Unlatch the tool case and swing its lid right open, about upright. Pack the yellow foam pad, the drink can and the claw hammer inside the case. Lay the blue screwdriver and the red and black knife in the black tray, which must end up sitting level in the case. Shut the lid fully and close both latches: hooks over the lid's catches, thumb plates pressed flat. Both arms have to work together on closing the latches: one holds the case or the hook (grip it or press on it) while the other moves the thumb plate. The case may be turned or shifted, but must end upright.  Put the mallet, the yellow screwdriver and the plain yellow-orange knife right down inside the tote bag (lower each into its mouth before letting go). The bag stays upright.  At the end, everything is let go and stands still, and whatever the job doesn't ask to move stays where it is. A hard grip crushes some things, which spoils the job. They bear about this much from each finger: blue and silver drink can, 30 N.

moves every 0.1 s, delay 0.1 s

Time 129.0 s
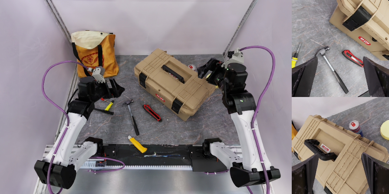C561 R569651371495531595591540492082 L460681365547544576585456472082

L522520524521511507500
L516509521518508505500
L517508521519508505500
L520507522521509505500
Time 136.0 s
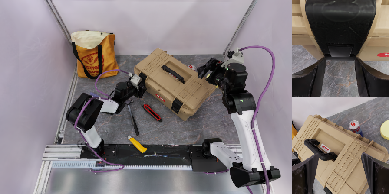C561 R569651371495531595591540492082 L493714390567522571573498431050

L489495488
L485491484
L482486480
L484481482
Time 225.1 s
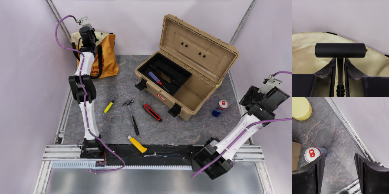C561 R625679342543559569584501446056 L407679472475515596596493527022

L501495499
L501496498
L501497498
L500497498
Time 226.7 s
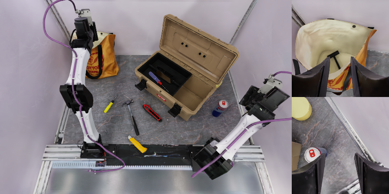C561 R625679342543559569584501446056 L418658446481535592598509517036

L518527464480506504500
L518528464481507503505
L516534463480507503505
L517543457477508504500
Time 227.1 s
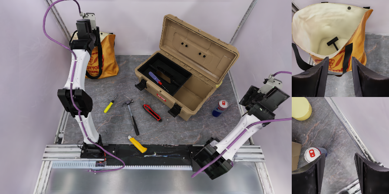C561 R625679342543559569584501446056 L423660435485546588599514510041

L515538465481507503500
L516537465481508503505
L514538465481508502505
L515543460479509503500
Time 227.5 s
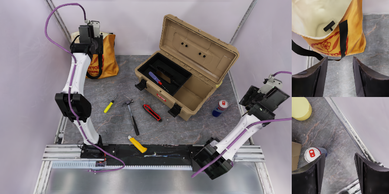C561 R625679342543559569584501446056 L427666424488557581598518502045

L513539467482508502500
L513539466482508502505
L513540466482508501505
L513546461480509502500
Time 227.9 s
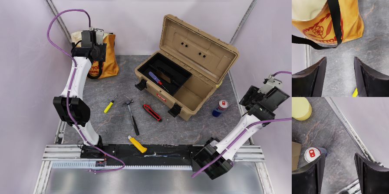C561 R625679342543559569584501446056 L430674413493567574598519492051

L512540467482508501500
L512541467481509501500
L511542466481509501500
L512548461479510501500
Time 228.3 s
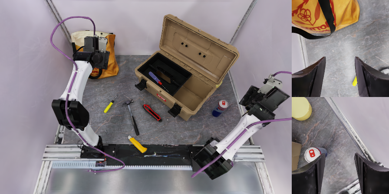C561 R625679342543559569584501446056 L432680405496574567597519485051

L511542466482509501500
L510541467482509500506
L510542467482509499506
L510548462480510499505
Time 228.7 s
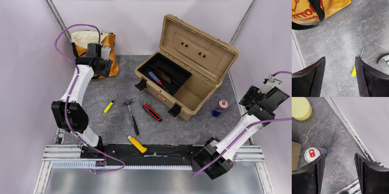C561 R625679342543559569584501446056 L434689397500582558595517476054

L509542466482509499500
L509543467481509499500
L509544467481510499500
L509549463480511499500
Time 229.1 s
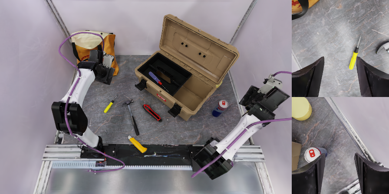C561 R625679342543559569584501446056 L436699388505588547593513467057

L508543467482509499500
L507542469483509498500
L507539473484509497500
L506541473484509497500
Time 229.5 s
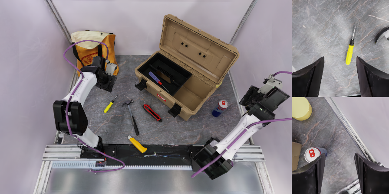C561 R625679342543559569584501446056 L437710381509593535591507459057

L506538476485508498500
L505530482487506498500
L504529486489504499500
L503530488490503499500
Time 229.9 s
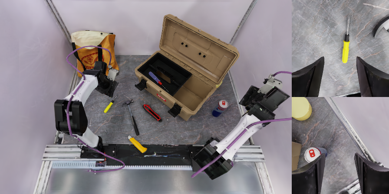C561 R625679342543559569584501446056 L438715377511595530589504454057

L503533487490502499500
L502532488490502499500
L502530489491502499500
L503529490491502499500
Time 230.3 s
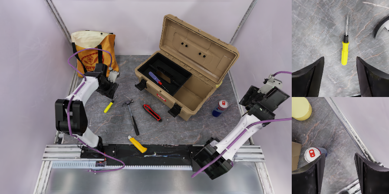C561 R625679342543559569584501446056 L438718376512595530588504453057

L503529489491502499500
L503529488490501499500
L502526488490501500500
L502524488490501500500
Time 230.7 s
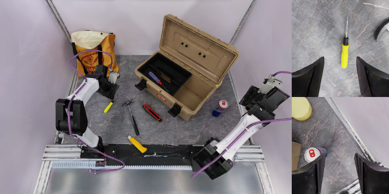C561 R625679342543559569584501446056 L438721376512594530588504453057

L502522488490501500500
L501522488489501500500
L501521487489501500500
L501521487489501500500
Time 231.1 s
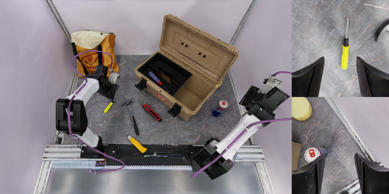C561 R625679342543559569584501446056 L438722376512594530588504453057

L501519487490501500500
L501512489492501499500
L501506491495501499500
L501501494
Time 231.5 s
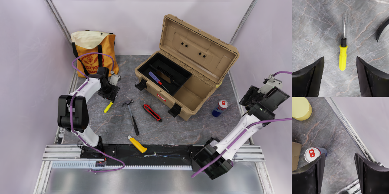C561 R625679342543559569584501446056 L439726374512596523588500452057

L500500497
hold
hold
hold
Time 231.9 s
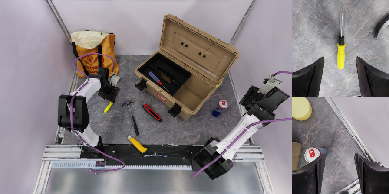C561 R625679342543559569584501446056 L439727373513597521587499451057

hold
L501508501
L501516500
L501516501
L501517505
L502514510503500500500
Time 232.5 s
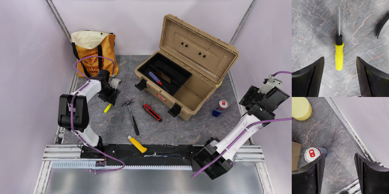C561 R625679342543559569584501446056 L439731370513597519587498451057

L502514510504500500500
L502513509503500500500
L501509508503500500500
L502507509503500500500
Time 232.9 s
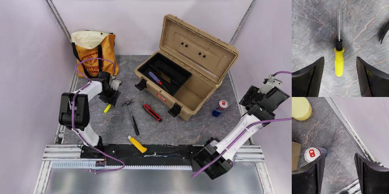C561 R625679342543559569584501446056 L439734371513597519587498451057

L501508509503500500500
L501510507
L501511507
L501508506
